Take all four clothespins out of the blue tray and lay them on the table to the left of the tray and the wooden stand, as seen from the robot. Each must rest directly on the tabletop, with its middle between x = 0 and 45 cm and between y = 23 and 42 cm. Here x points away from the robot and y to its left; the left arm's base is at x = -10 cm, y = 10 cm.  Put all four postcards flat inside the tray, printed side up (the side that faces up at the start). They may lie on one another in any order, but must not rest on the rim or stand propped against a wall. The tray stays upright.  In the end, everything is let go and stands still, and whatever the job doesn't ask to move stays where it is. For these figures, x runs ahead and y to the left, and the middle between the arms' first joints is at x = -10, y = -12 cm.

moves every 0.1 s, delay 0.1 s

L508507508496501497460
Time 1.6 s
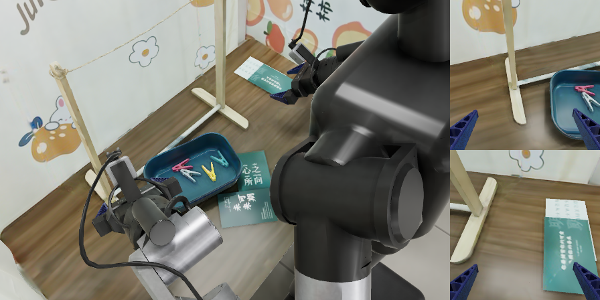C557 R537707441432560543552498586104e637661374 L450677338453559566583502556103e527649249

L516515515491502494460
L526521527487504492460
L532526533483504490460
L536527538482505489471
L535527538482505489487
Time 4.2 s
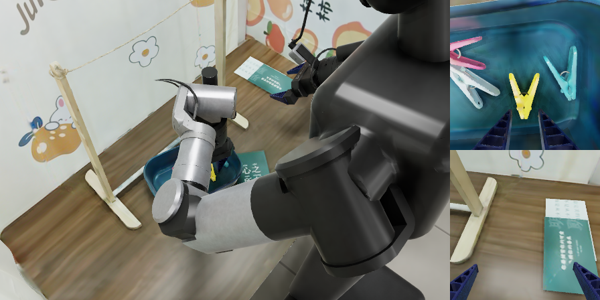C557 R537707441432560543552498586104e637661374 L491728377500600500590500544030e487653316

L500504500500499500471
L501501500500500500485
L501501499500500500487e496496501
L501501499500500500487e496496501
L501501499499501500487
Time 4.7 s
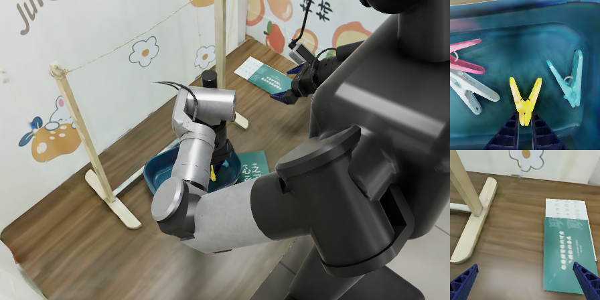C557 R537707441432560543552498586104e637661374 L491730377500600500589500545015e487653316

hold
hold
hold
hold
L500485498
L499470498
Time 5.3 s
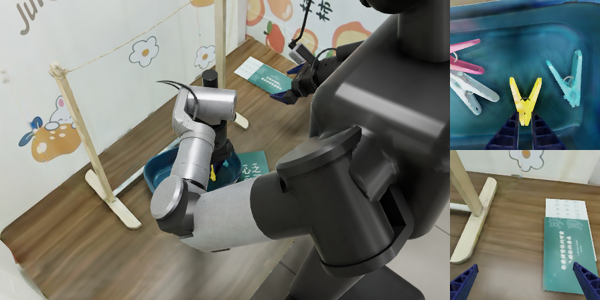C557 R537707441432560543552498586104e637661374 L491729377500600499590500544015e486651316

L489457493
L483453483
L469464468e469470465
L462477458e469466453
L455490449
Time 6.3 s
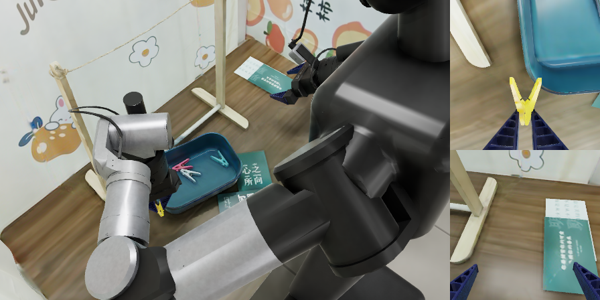C557 R537707441432560543552498586104e637661374 L460709339500600500590500543015e473631281

L461515453
L466527459
L481539473
L490545484
L499538494
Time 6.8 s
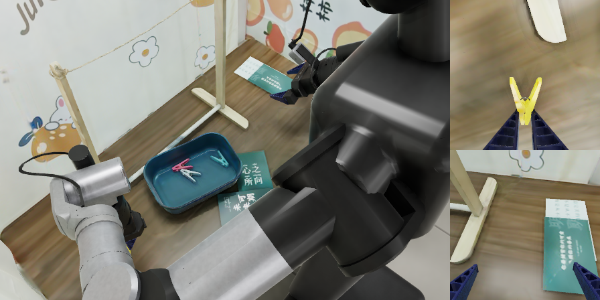C557 R537707441432560543552498586104e637661374 L443721321499600500590501543014e475628272

L499527496
L499513500501499500514
L500504500500499500514
L500500500500500500511
hold
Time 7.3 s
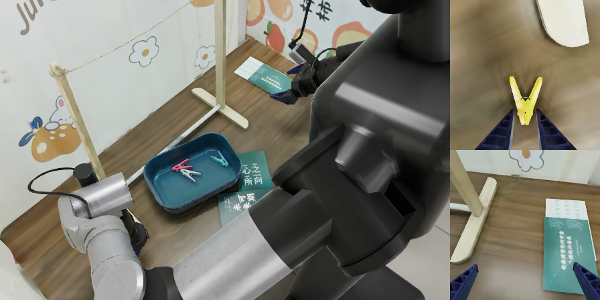C557 R537707441432560543552498586104e637661374 L443731319500600500590500544026e476633274

hold
hold
L502489502
L504478504500499500500
L517474516500496500486
L530476526501494500486
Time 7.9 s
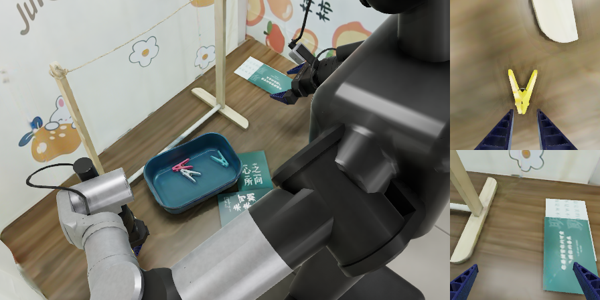C557 R537707441432560543552498586104e637661374 L445726320500600499588500547024e476631273

L541477537501493500491
L545476541500491501500
L545476550501491500500
L540477552501491500500
L531477558501491501500
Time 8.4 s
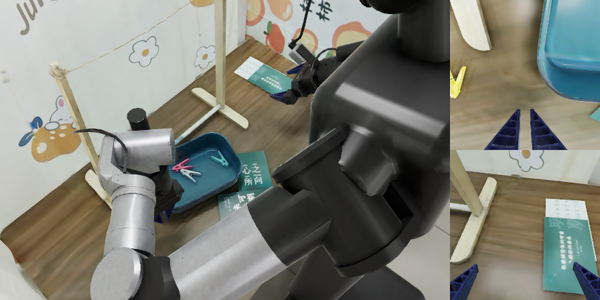C557 R537707441432560543552498586104e637661374 L466714340500600499578500562013e474634281

L526477561501492500500
L519481557501492500500
L515485551500492501500
L510500536499494501500e498492537
L506513525500497500500e498491524
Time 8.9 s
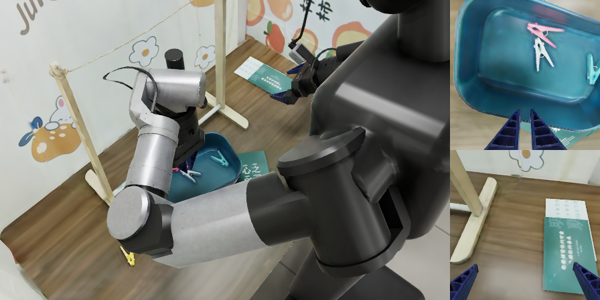C557 R537707441432560543552498586104e637661374 L478705369500600500568500574013e474639305

L500523509
L500525502
L500516498
L501506499
hold
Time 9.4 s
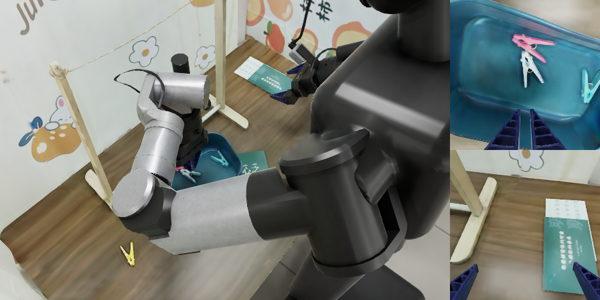C557 R537707441432560543552498586104e637661374 L478714373500600500566500575013e474639311

hold
hold
L500511500500499500500
L500523500
L501532498
L501533498499498500500
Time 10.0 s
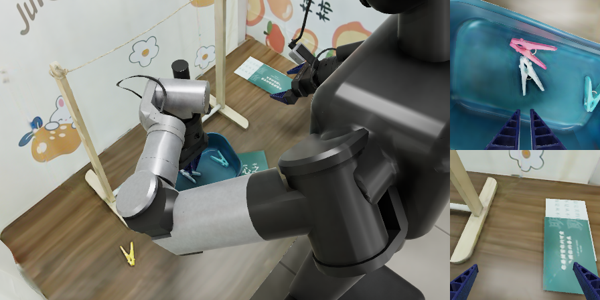C557 R537707441432560543552498586104e637661374 L478720373500600501566500575013e476641311

L501527498
L501520498
L500510499500500500488
L500504498500500500488
hold
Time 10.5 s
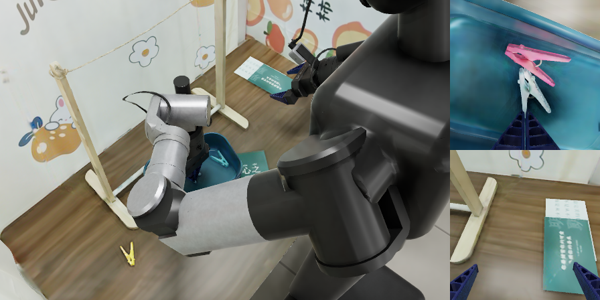C557 R537707441432560543552498586104e637661374 L479730373500600500564500576003e478644312

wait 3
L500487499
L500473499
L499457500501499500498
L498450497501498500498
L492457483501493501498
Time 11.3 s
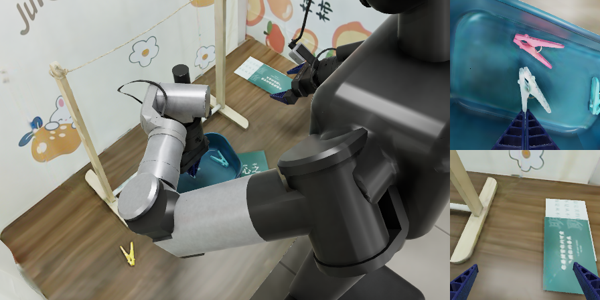C557 R537707441432560543552498586104e637661374 L478718371500600499563500577003e475640309

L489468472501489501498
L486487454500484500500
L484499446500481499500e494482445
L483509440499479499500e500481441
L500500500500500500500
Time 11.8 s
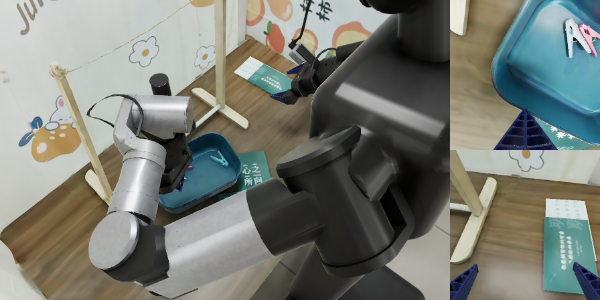C557 R537707441432560543552498586104e637661374 L471708351500600500540500592000e471633291

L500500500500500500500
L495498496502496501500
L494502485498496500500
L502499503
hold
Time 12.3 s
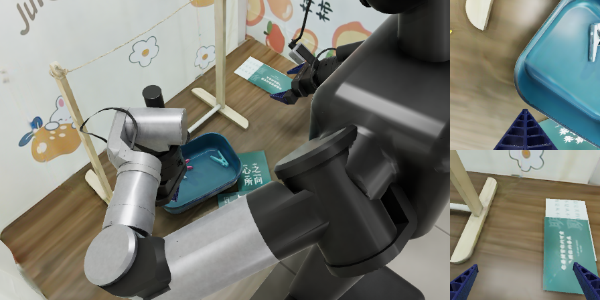C557 R537707441432560543552498586104e637661374 L470709348500600500536500593000e471631286

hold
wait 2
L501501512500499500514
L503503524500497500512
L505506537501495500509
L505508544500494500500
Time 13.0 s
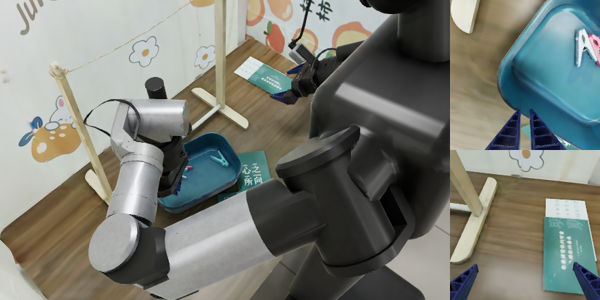C557 R537707441432560543552498586104e637661374 L471710355500600500533500594012e472634292

L505507544500495500500
L503506541500495500500
L502506530500496500500
L501504521500497500500e501496522
L500503509e499495511
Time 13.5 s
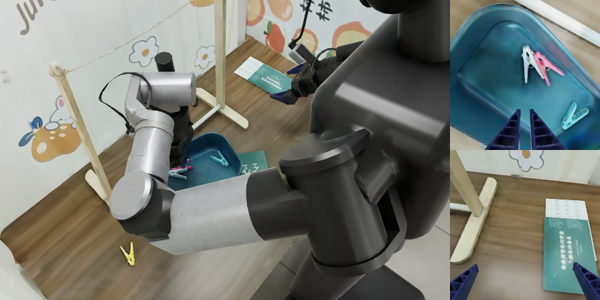C557 R537707441432560543552498586104e637661374 L473713375500600501525499597012e474638311

L499501503
hold
hold
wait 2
L499512499
L498523498499501500500
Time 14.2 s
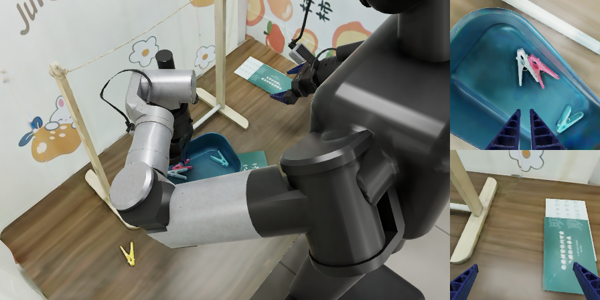C557 R537707441432560543552498586104e637661374 L473714377500600501525499597012e474637313

L498532495
L498534497499501500500
L499528497
L500520497
L499510498500500500488
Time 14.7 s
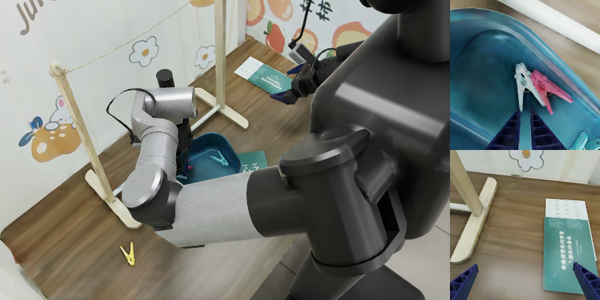C557 R537707441432560543552498586104e637661374 L472728376500600500526500596012e477641315

L500505498500500500488
L500502499
L500502499
L500502498
L500502498
L500502499
L500502499
L500502498
L500502498
L500496498500500500505
L500490499
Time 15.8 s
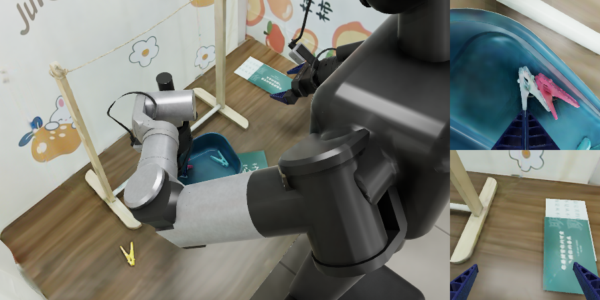C557 R537707441432560543552498586104e637661374 L472729376500600500526499596003e477642315

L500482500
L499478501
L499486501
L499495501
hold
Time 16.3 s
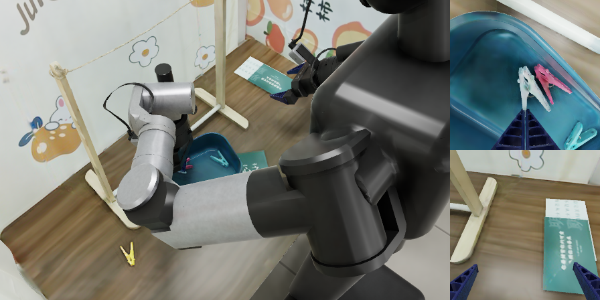C557 R537707441432560543552498586104e637661374 L472722376500600501527499596003e475639313

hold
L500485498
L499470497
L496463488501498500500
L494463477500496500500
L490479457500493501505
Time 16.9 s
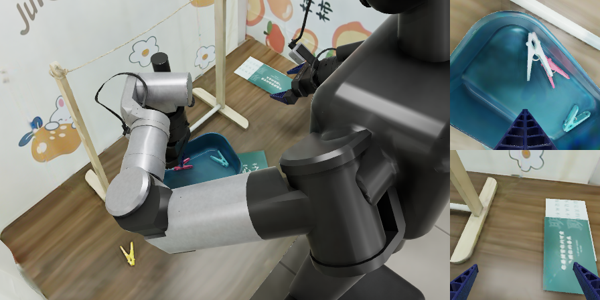C557 R537707441432560543552498586104e637661374 L471711372501600500524500597000e472635308

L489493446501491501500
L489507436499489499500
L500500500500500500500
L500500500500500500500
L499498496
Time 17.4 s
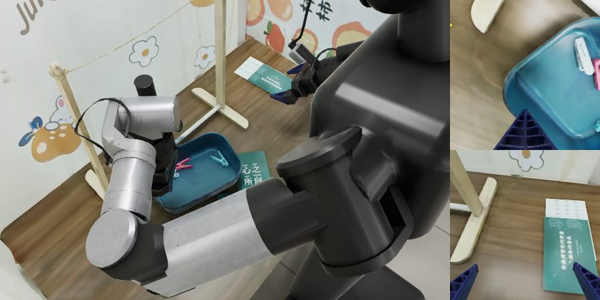C557 R537707441432560543552498586104e637661374 L467708355500600500514500599000e470632291

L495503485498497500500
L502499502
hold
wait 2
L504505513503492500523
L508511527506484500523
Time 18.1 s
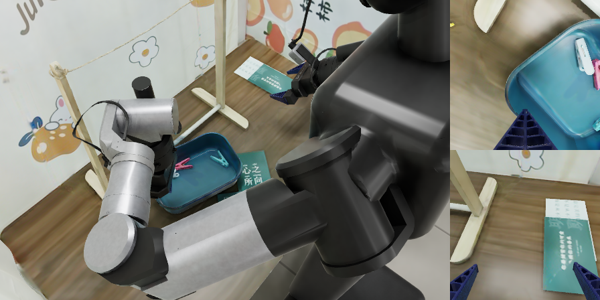C557 R537707441432560543552498586104e637661374 L467708354500600501509499600004e471632291

L499513539507484499515
L486511546506485500500
L481507539504488501500
L484505529502492500500
L490503513501496500500
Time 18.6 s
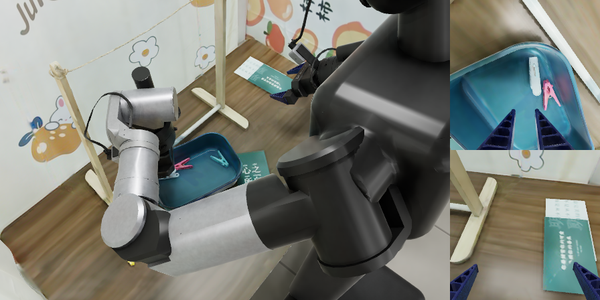C557 R537707441432560543552498586104e637661374 L463713373499599510485490598023e473637301

L496501504
hold
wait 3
L499512501
L498524502
L501534501
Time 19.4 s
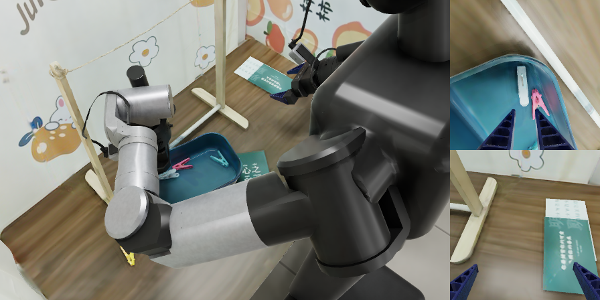C557 R537707441432560543552498586104e637661374 L461716376498599512483488598023e473638305

L499536501
L500528500
L500519499
L500509500499500501477
L501504499499500500477
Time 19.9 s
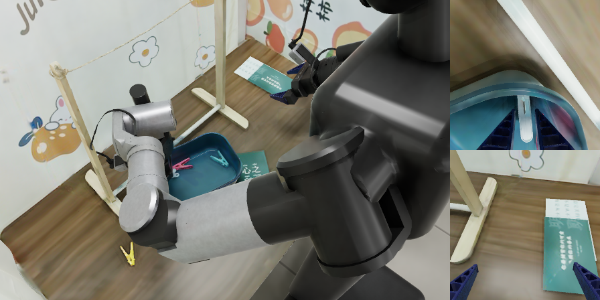C557 R537707441432560543552498586104e637661374 L460729377498599511483489598018e477643308

L501501500500500500489
L501501500500500500489
L501501500500500500489
hold
L504487495
L507473491
L515461479499500500490
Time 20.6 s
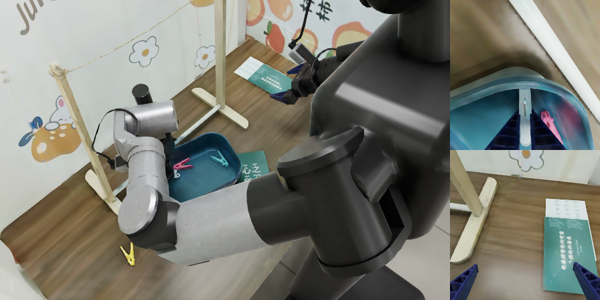C557 R537707441432560543552498586104e637661374 L461727375498599510482490598012e476642305

L524458469498500500490
L525463457498502499490
L523467450498502499490
L509484440
L499497438498501500490e509484445
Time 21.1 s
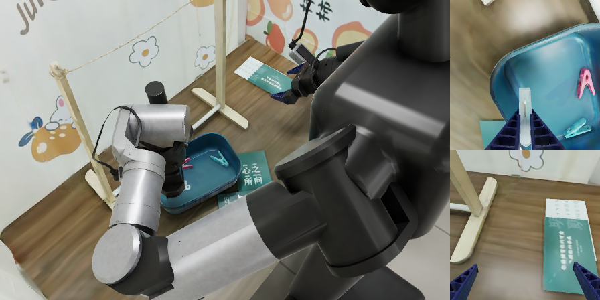C557 R537707441432560543552498586104e637661374 L471709354499600506482494598012e473634285

L485511437496500500490e513485452
L476517443
L468523444497499499490
L465525446497499499490
L470529457
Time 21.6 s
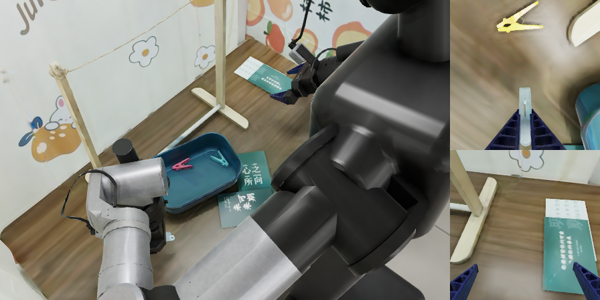C557 R537707441432560543552498586104e637661374 L461717324500600502484498599012e478626265

L476532465498498500490
L487529481e507517502
L494524491e506518504
L499512499500499500515
L499504499500500500515
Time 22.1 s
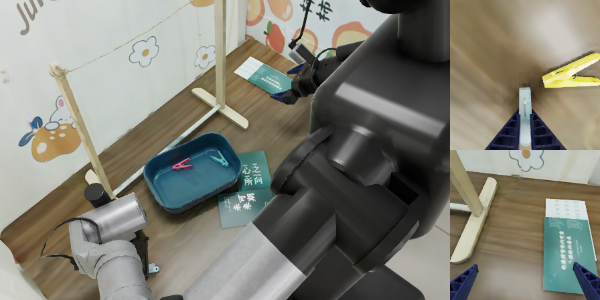C557 R537707441432560543552498586104e637661374 L453730312500600500482500598013e482630262

L499500500500500500511
hold
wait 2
L500484501
L500469502
L502458514500501501488
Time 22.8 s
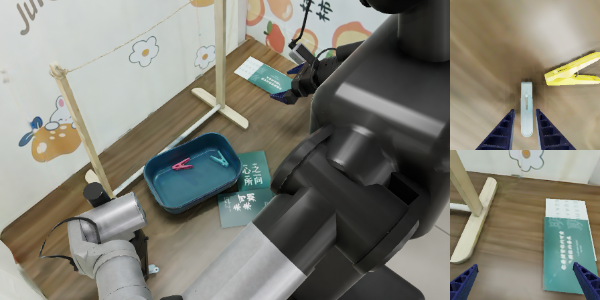C557 R537707441432560543552498586104e637661374 L454727312501600500482500598025e481629263

L507455523500501501488
L512466545501502501493
L516480558
L522493567
L520499566
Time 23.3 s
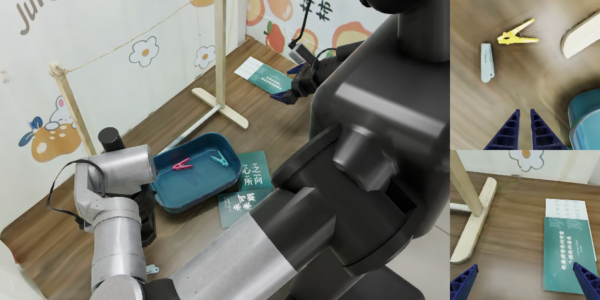C557 R537707441432560543552498586104e637661374 L459711331500600499482501598014e476628271

L520503566501502500500
L519503566
L519503565
L519503564
L516502555500501500500
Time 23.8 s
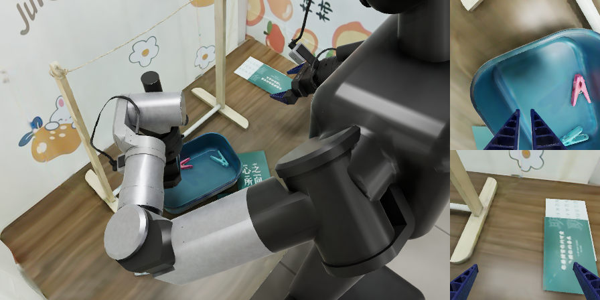C557 R537707441432560543552498586104e637661374 L470713365500600500484500599014e474639300

L514502546
L508502531
L506501522
L501501510e499493511
L500500504e497494504
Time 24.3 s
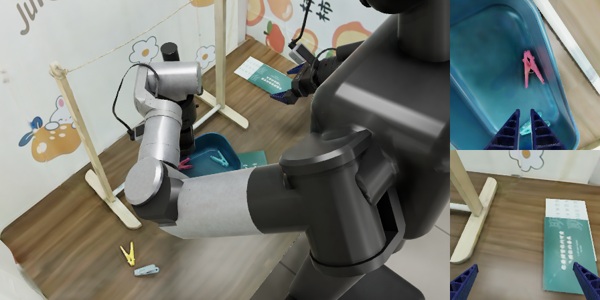C557 R537707441432560543552498586104e637661374 L476714384501600500485500599014e478641319

L497500499
hold
hold
L498511500500501501500
L498522499
L501531497499502499500
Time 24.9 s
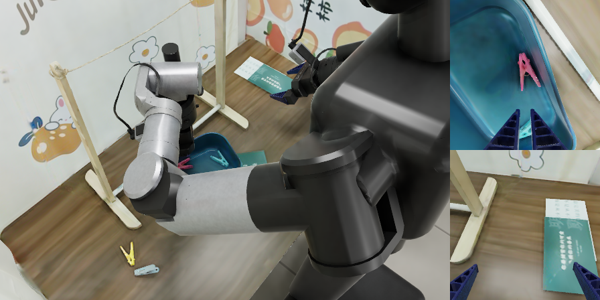C557 R537707441432560543552498586104e637661374 L475716384499600501485499599014e478640320

L500534498
L500528498
L501521498
L501510499500500500487
L501504499500500500487
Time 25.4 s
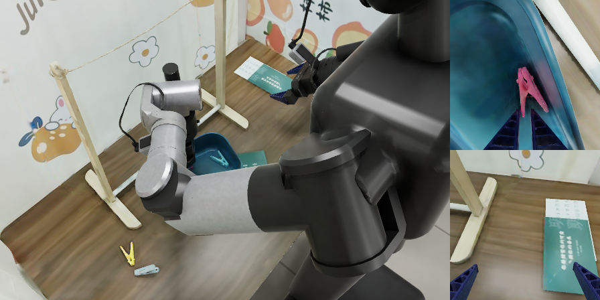C557 R537707441432560543552498586104e637661374 L475729384500600500487500599009e481644321

L501500499
L501499498
L504499492
L507499487
L509500485
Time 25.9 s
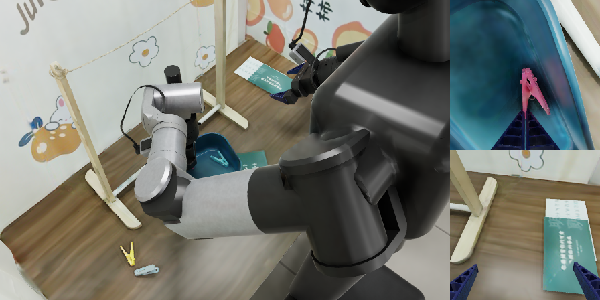C557 R537707441432560543552498586104e637661374 L476729382500600500486500599003e481645319

L509501486
L506501490
L503501495
L501501498500500500514
L501500499499500500511
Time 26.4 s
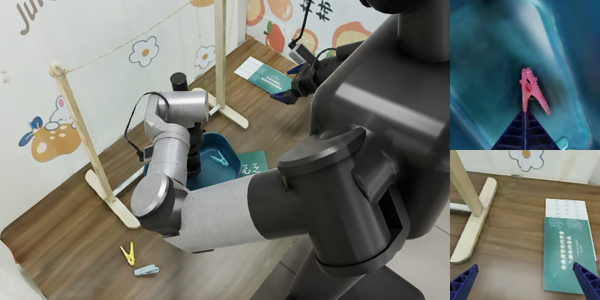C557 R537707441432560543552498586104e637661374 L478729377500600500487500599005e480646314

L500491499500500500507
L500482500
L493482501500494500516
L487487502500487500516
L482495501500483500509
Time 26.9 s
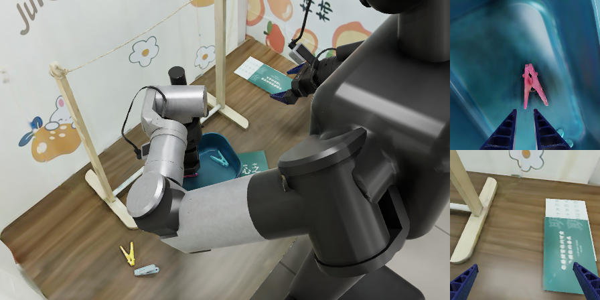C557 R537707441432560543552498586104e637661374 L477724377500600500481500598024e478644313

L481500500500482500500
L489501500500489500500
L496501501501497500500
hold
hold
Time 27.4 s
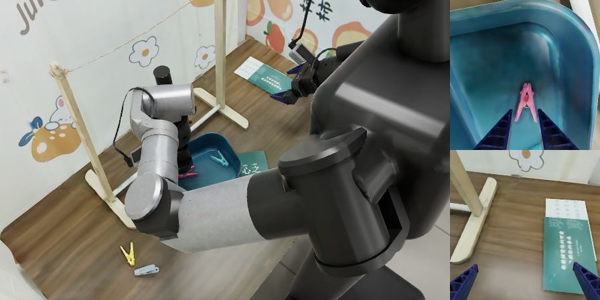C557 R537707441432560543552498586104e637661374 L471724377500600500462500593029e478644313

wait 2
L500507501500502500500
L500515502500504500500
L501516500499503500500
L501513499499502500500
L501507500500501500472
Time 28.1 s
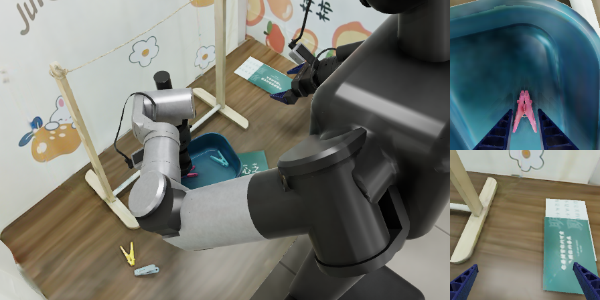C557 R537707441432560543552498586104e637661374 L471728378500600500466500594029e479645314

L501504500500501500472
L501501500500500500485
L501501499500500500487
L501501499500500500487
L501501499499500500487
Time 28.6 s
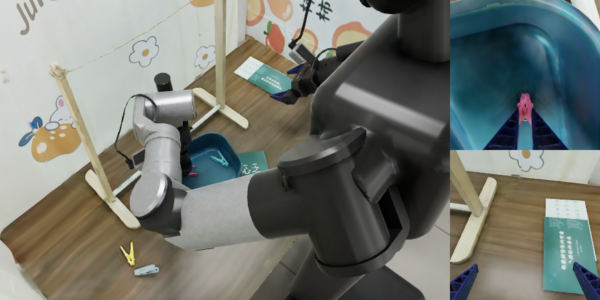C557 R537707441432560543552498586104e637661374 L471729378499600500467499594014e480645315

hold
hold
hold
hold
L501486499
L501470499
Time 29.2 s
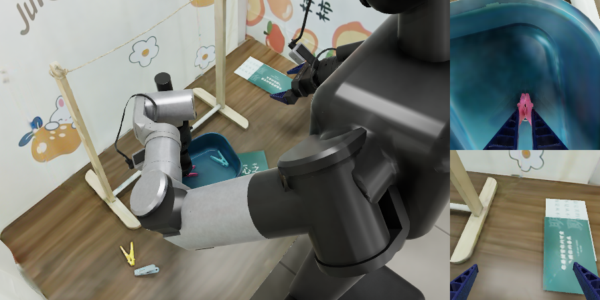C557 R537707441432560543552498586104e637661374 L471729377500600499467501594014e479644314

L499453498
L500445493
L503458475
L505473460
L508495441
